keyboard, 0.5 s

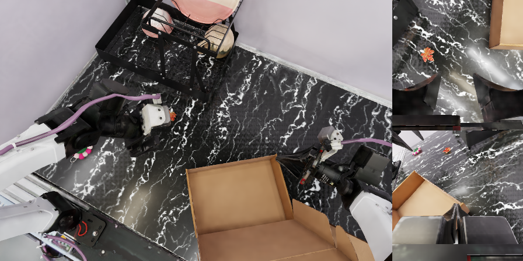R 228 671 172, -80 20 56, 60 34 73, 0. L -119 643 228, 68 71 17, 22 2 -98, 66. Camera 750, -1 94 35, 100 1 0

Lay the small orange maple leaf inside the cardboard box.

L> d7 f24 w51 k1 q1 j1 x1
